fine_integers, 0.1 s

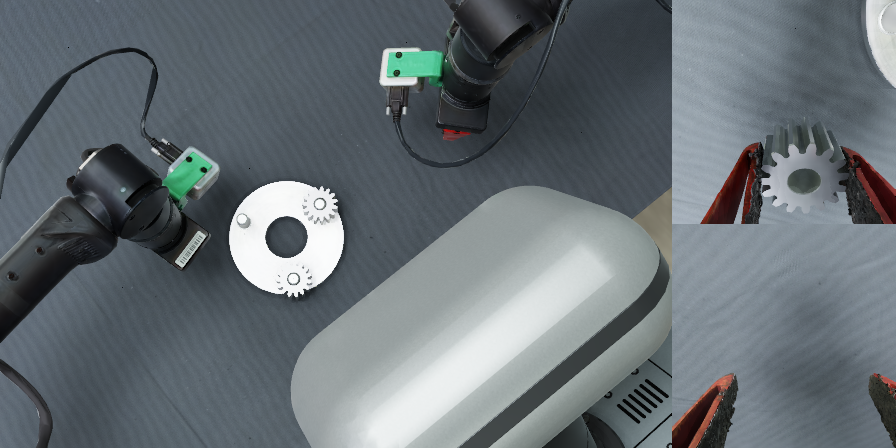R 313 -237 99, 5 5 -100, 68 -73 0, 68. L 411 109 54, 0 1 -100, -97 -25 -1, 42. Camera 166 62 1037, 13 -11 -98, -64 -77 0
31265,-23748,9898,-28989,-11403,-948,6837,41069,10851,5440,-24743,19171,85,4202

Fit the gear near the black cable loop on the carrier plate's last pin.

31272,-23744,9891,-28989,-11403,-948,6866,38391,7124,7608,-24442,19514,-66,2366
